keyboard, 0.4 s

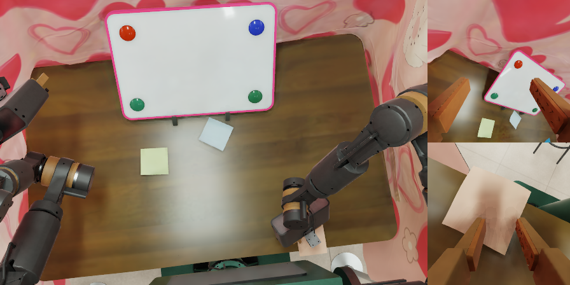R 239 1104 -56, 25 88 -41, -85 -1 -53, 26. L -351 760 244, 11 65 75, 82 -49 30, 53. Camera 1132, 0 98 17, 100 0 0

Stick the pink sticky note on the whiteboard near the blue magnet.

R> d5 f1 x1 L> x1
